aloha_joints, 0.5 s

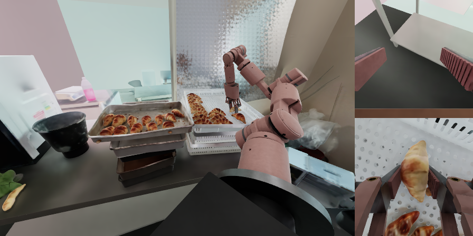R joints 36 -2 3 -76 60 133 92, 292 -791 231, -14 -35 -92, -93 36 1, 37. L joints -80 -97 93 -99 19 43 -26, 570 467 -173, 73 4 -68, 4 -100 -2, 81. Torso joints 81. Base. Head -44 29. Camera 37 -34 567, 63 -61 -49, -70 -72 0
[-1.395, -1.696, 1.628, -1.726, 0.325, 0.747, -0.459, 1.00, 0.634, -0.040, 0.044, -1.323, 1.048, 2.316, 1.611, 0.45, 0.081, 0.000, 0.000, 0.000, -0.771, 0.498]

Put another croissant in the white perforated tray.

[-1.395, -1.696, 1.628, -1.726, 0.325, 0.747, -0.459, 1.00, 0.644, -0.028, 0.067, -1.305, 1.018, 2.341, 1.582, 0.60, 0.081, 0.000, 0.000, -0.001, -0.769, 0.497]
